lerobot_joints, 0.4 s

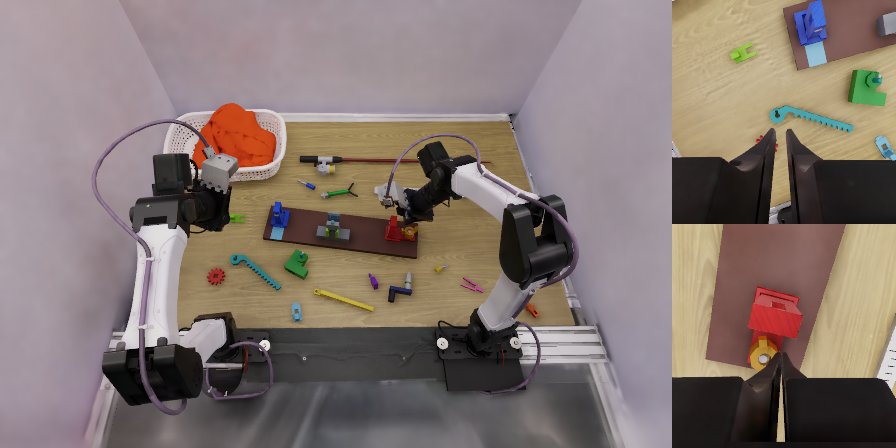R joints 17 100 70 -50 -30 -78, 311 -151 74, -1 53 -85, 99 11 6, 0. L joints 6 60 64 -57 18 23, 250 293 211, 59 -25 -77, -40 -92 0, 10. Camera -183 49 938, 49 -1 -87, -1 -100 1
{"right_j1.pos": 16.8, "right_j2.pos": 100.2, "right_j3.pos": 70.2, "right_j4.pos": -50.1, "right_j5.pos": -29.9, "right_j6.pos": -77.9, "right_grip.pos": 0, "left_j1.pos": 5.8, "left_j2.pos": 60.2, "left_j3.pos": 63.6, "left_j4.pos": -56.7, "left_j5.pos": 18.3, "left_j6.pos": 22.9, "left_grip.pos": 12}

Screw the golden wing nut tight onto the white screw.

{"right_j1.pos": 16.6, "right_j2.pos": 100.4, "right_j3.pos": 69.8, "right_j4.pos": -54.2, "right_j5.pos": -28.2, "right_j6.pos": -78.6, "right_grip.pos": 0, "left_j1.pos": 5.8, "left_j2.pos": 60.2, "left_j3.pos": 63.6, "left_j4.pos": -56.7, "left_j5.pos": 18.3, "left_j6.pos": 22.9, "left_grip.pos": 12}
